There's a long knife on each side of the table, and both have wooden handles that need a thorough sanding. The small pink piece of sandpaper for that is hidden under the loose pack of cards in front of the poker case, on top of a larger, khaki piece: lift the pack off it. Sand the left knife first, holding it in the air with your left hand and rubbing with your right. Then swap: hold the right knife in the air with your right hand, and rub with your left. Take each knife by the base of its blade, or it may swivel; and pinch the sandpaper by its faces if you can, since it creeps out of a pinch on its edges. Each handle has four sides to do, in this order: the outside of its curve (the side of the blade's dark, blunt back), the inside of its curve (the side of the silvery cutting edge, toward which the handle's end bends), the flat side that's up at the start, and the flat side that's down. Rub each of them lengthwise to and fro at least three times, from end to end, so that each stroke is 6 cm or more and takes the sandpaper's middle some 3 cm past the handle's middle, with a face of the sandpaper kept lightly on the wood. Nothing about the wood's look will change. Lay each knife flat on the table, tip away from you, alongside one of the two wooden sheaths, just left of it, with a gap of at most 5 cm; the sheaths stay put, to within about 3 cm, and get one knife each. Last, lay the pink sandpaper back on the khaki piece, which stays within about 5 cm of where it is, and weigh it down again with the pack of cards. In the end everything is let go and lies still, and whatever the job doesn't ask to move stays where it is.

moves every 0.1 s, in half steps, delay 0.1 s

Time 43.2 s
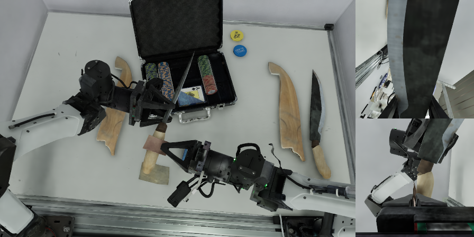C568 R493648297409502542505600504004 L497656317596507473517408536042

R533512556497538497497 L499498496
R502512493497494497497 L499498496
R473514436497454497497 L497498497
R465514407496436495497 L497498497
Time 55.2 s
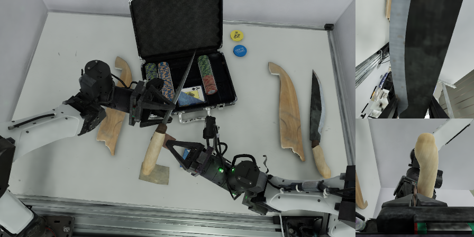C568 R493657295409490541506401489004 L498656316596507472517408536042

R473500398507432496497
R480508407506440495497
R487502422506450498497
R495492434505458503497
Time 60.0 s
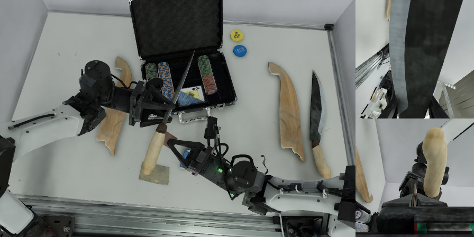C568 R495660301415495553501400491004 L498656317596507473517408536042

hold
hold
hold
hold
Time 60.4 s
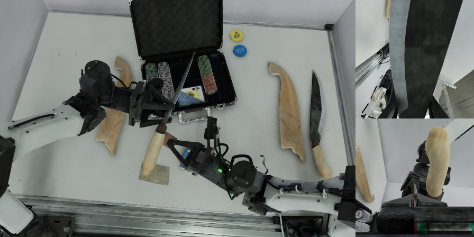C568 R495661301415495553500400491004 L497656316596507472517408536042

hold
hold
R504520458520472481497 L489520499496500508490
R506542417541444461497 L478544495494500518490
R528558412566446435497 L466552494497498528490
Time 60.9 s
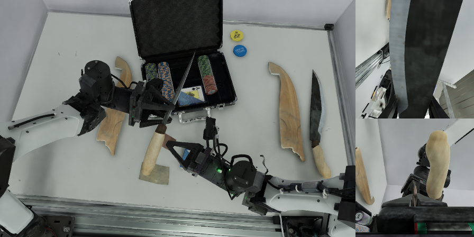C568 R494663297410498544496401487004 L497657316596508472518409536042

R548562424584460423497 L458550493501496536490
R549534444604472419497 L454530494509494539490
R544520456616476417497 L453504497519496542490
R529512466620474413497 L454488501527496545490
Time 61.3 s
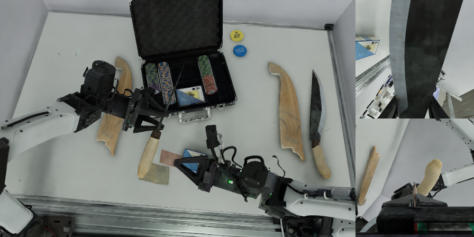C568 R501665288406513531472420447004 L491668317593526475534415540042

R516510466622468409497 L452488501528498550490
R503492479624462408497 L454496494525498555490
R506482492625460410497 L458500490520496559490
R510476500623456411497 L466496487517496558490
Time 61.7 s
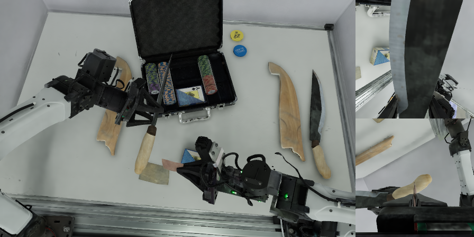C568 R500659284409530527465473410004 L487667321585549483552420530042

R513476500621452411497 L476488484517498558490
R512472498619446412497 L489480481516502554490
R508470501617442416497 L496478480515502550490
R501474504617438419497 L499486483511502545490
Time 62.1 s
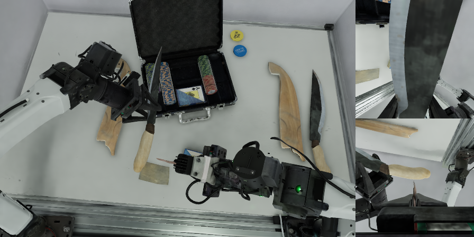C568 R499646285414544528488535407004 L486664321572569492569431523042

R491484508615436423497 L499498486507500543490
R481494511615434428497 L501506489503500539490
R472494513612432438497 L504502489503500532490
R469506516606436449497 L505496488501500523490
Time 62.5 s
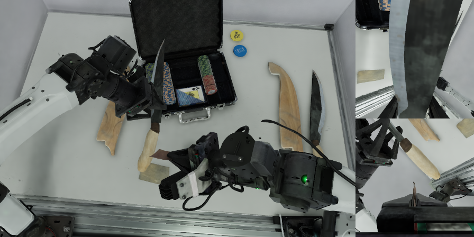C568 R495639287420553528528575439004 L489663321561579496578441520042

R466516518599440457497 L507490486498500517490
R464538522578452466497 L507488486497500513490
R458550527562464472497 L508490488496500508490
R462554526540478482497 L503494487496500508490
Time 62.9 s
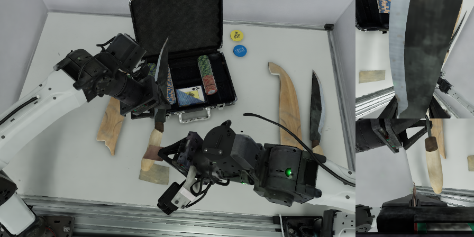C568 R491643289423557528553582481004 L491661322558581497580443518042

R467552522524486488497 L499496486495498507490
R480532517515494496497 L497496487495498507490
R489520515509498498497 L497496487495498507490
R495516512507500499497 L497496487495500507490
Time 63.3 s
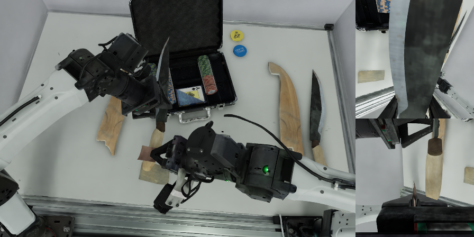C568 R487647290423558528558581491004 L492661322558581497580443518042

R496518511 L497496487496500508490
R498518510 L495496488497500505490
R498520510 L495500491
R499520508 L495502494
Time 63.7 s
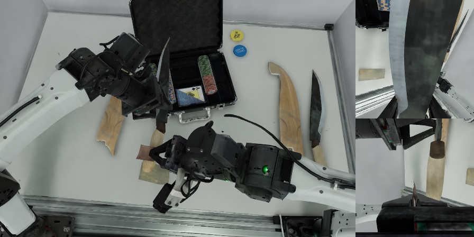C568 R487647290423557528557582493004 L492661320556582496582445519042

R499516508 L496500498
R499510506
R501502504
hold
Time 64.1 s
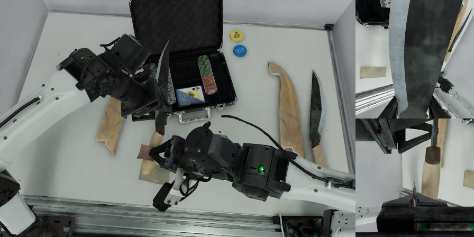C568 R487650291423557529558581493004 L491661319555583495582446519042

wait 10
R503504497499500496497
R507510496498500494497
R507510496498500494497
R512514495498500491497
R515518496497500490497
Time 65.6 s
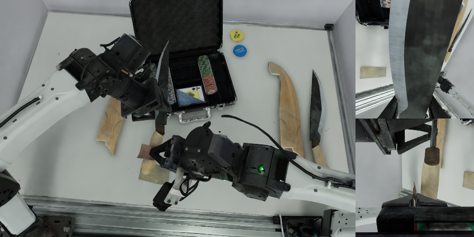C568 R487650292424558529559581493004 L491661319556583495582446519042

R513518497497500490497
R515520496497500490497
R517520496497502487497
R515520496497500490497
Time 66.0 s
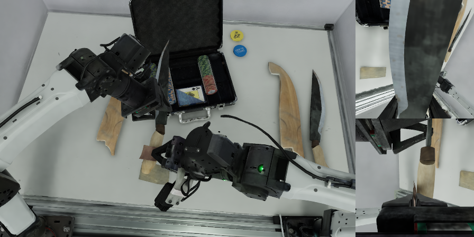C568 R488651291425560529561579492004 L492661320556583495582446519042

R517522496497502487497
R521526493496502485497
R500500500500500500497
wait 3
R497508459484480500497
R492516418469460500497
R493516413466456500497
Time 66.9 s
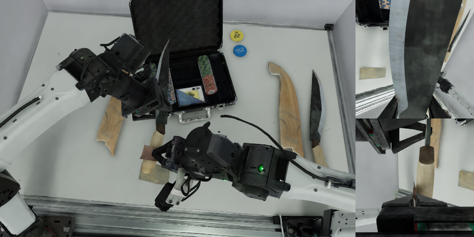C568 R487652289424560524561579492004 L492661320556583496582446519042

R498516419467460498497
R512510495498500494497
R521502566525536490497
R532498598537554488497
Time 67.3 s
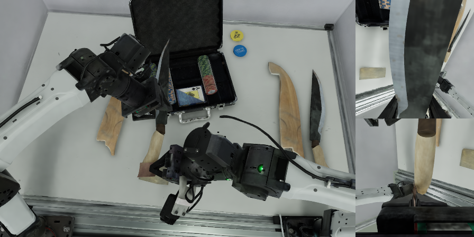C568 R487652284422561513561579492004 L492661320556583496582446519042

R541494609543560486497
R545492595538556487497 L499502496
R546492584533550486497 L499502496
R541494565525540490497 L499500496
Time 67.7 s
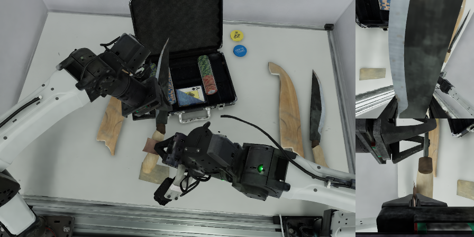C568 R491651298431559543562578491004 L492661320556583496582446519042

R535496549519532489497 L499500496
R505510488495496494497
R478522433472464500497
R468528402459446503497
